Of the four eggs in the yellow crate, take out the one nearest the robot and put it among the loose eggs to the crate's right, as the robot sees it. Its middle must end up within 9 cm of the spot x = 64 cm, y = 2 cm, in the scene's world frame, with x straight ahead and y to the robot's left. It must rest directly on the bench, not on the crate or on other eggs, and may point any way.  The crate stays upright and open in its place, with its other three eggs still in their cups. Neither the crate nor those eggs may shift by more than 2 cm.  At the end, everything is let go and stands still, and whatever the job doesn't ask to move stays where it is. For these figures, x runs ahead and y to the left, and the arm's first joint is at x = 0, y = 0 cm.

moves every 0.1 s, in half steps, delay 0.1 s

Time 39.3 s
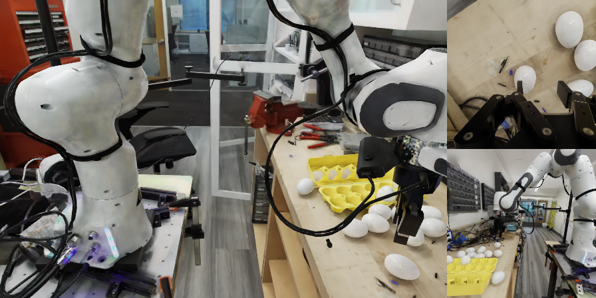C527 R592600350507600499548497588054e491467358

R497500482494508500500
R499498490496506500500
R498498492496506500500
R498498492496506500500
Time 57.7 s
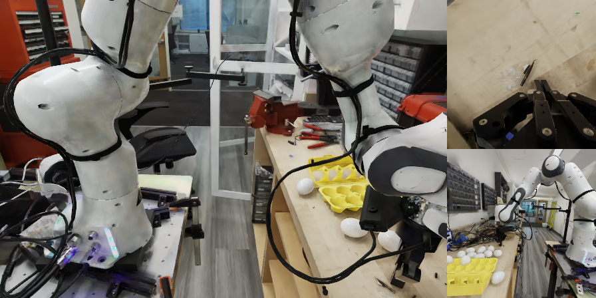C527 R591622339500600500553500585006e503479352

R500470532500474502495
R501470544500468502495
R501476546500470502495
R500484540500474502495
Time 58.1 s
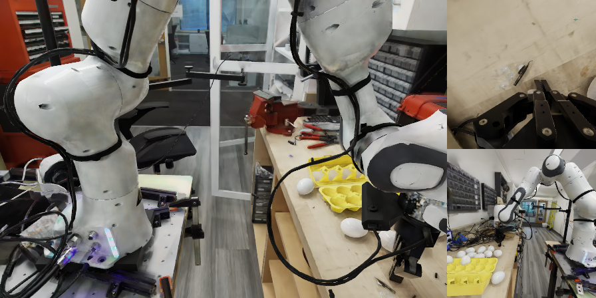C527 R592622343500600500541500591006e504479353

R498490526500482502495
R497496516502488502495
R497496510502492502495
R497498510
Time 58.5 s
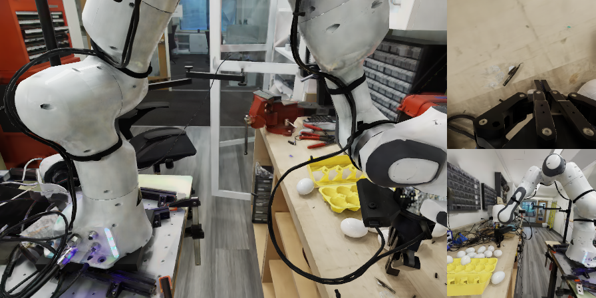C527 R592622346500600499535501594006e504479353

R497498510
R497498510
R497498510
R497498510
R497498510502498502514
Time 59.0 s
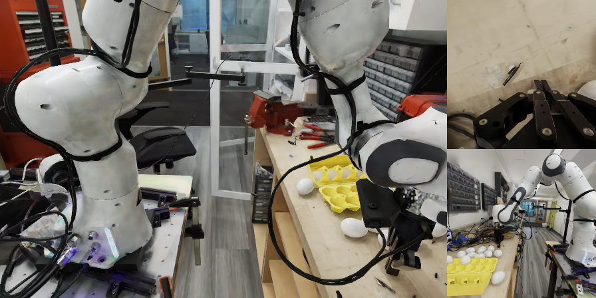C527 R592622346500600499533501594006e504479353

R496498508502500502511
R496498506502500502510
R496500500502500502508
R494500494
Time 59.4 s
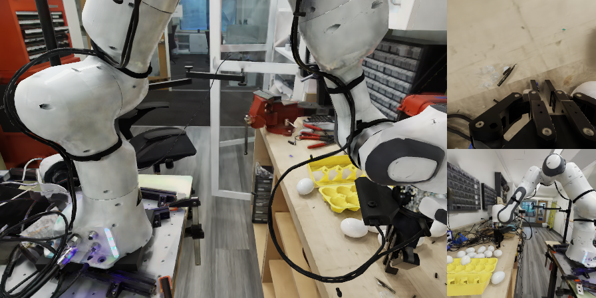C527 R592622348500600500533500595016e504479353

R496500492
R496500492
R498500494
R498500494
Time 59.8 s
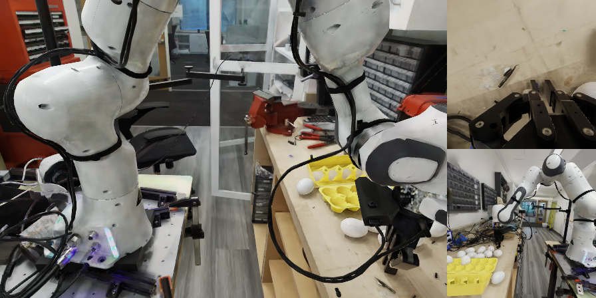C527 R591622348499600500533500594017e504479353

R500498496
R504496496
R504490498
R504482498
R504462498
R502442498
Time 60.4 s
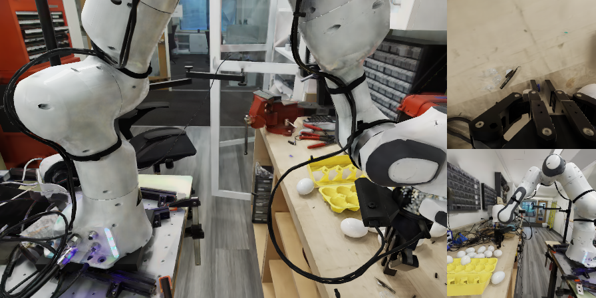C527 R591622347498600501533500594017e503478353

R500408500498502498540
R498380504498502496540
R492358508500500496540
R483348513502500496540
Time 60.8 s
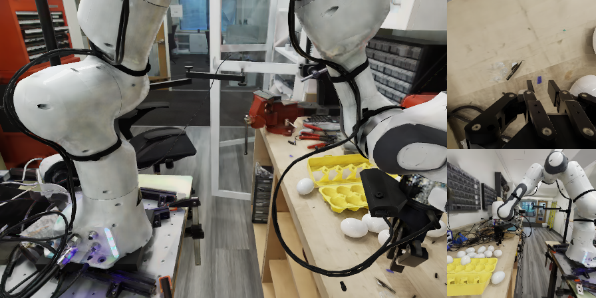C527 R592611345498600499533502595036e499474354

R475362515502502496540
R473380516502502496540
R473412518504502496535
R477436519504502496526
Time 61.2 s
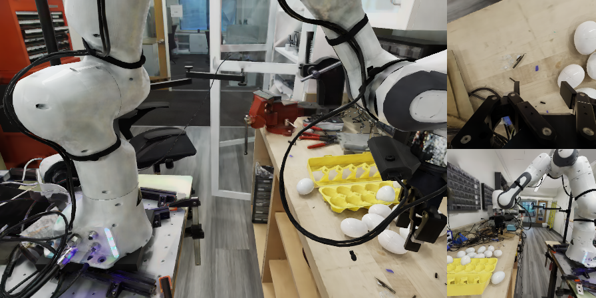C527 R590596345499600498533502595066e491467356

R483460517504502496518
R489472517504502498509
R493480518
R495480518504502496500
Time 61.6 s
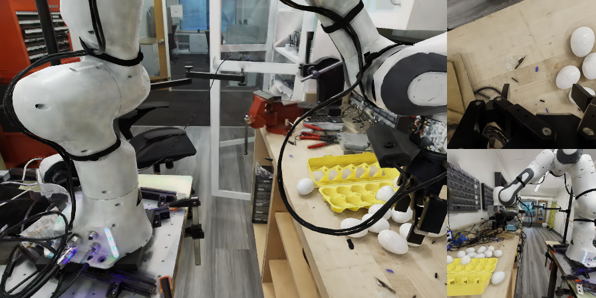C527 R588592345498600498533503594088e488464357

R497480518504502496500
R499480518504502496500
R497480516
R497486510
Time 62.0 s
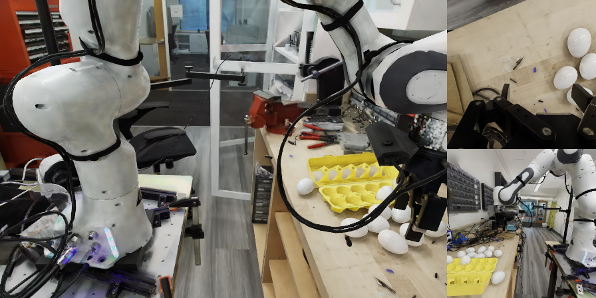C527 R588591346499600499533501594088e487464357

R496492504
hold
hold
R502504498
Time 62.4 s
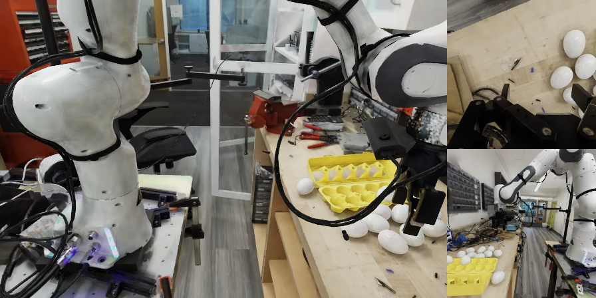C527 R587589347499600500534501594088e485463358

R504504498
R506502498
R506502498
R506502498
R506502498
R506502498
R506502498
R504502498
R504502498
R504502498
R504502500
R504502500
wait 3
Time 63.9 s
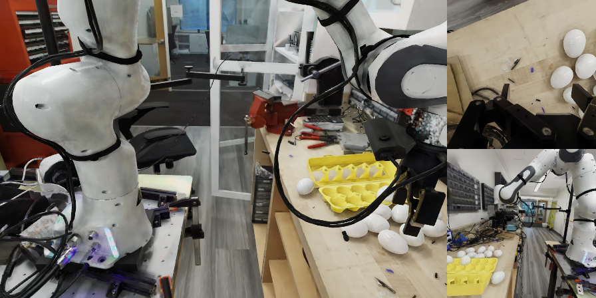C527 R588589347500600500534500594088e485463358

hold
hold
hold
hold
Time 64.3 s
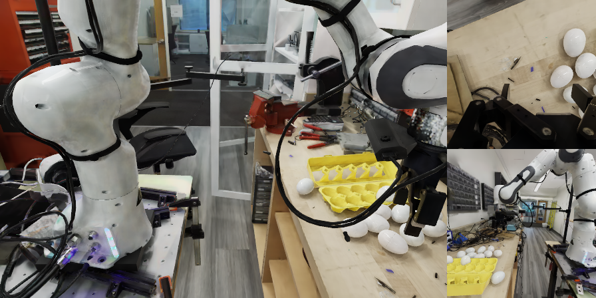C527 R588589347500600500534500594088e486463357

hold
hold
hold
hold
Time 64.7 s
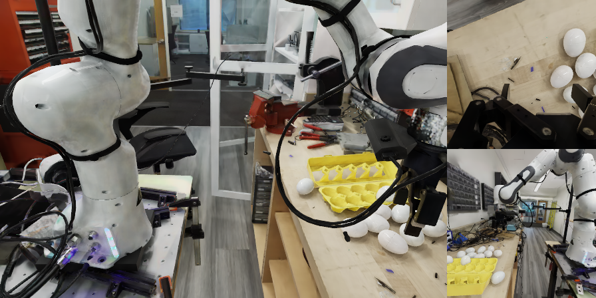C527 R588589347500600500534500594088e486463357

done
